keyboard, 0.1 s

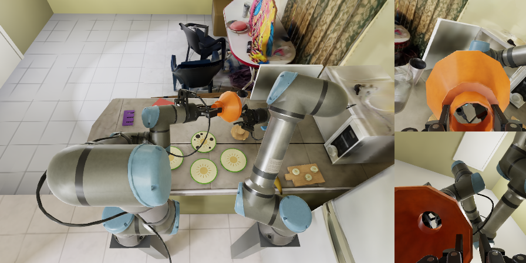R 185 771 599, -83 -34 -45, 26 48 -84, 22. L 89 706 611, 83 34 45, 56 -46 -68, 48. Camera 997, 1 82 57, 100 -1 0

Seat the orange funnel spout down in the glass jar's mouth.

L> x40
